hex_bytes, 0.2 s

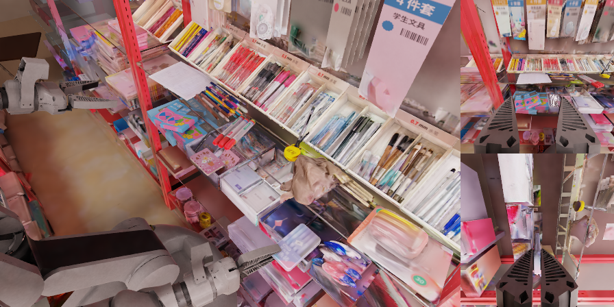R 108 756 402, 91 0 42, 0 -100 0, 18. L -370 514 771, 72 36 60, 64 0 -77, 119. Camera 840, -1 70 71, 100 1 0

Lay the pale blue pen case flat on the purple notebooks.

816802852800800800E4E800800800800800800023
